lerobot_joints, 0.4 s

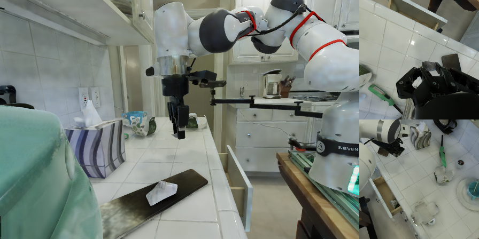R joints -80 53 94 -130 -57 107 22, 487 52 298, -5 0 -100, -40 92 2, 40. Camera 428 550 450, 11 -97 -21, -99 -11 -2
{"j1.pos": -79.7, "j2.pos": 53.2, "j3.pos": 94.4, "j4.pos": -129.6, "j5.pos": -56.6, "j6.pos": 107.5, "j7.pos": 21.5, "grip.pos": 45}

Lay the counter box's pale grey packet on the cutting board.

{"j1.pos": -70.5, "j2.pos": 58.3, "j3.pos": 98.1, "j4.pos": -135.7, "j5.pos": -62.5, "j6.pos": 106.7, "j7.pos": 17.2, "grip.pos": 22}
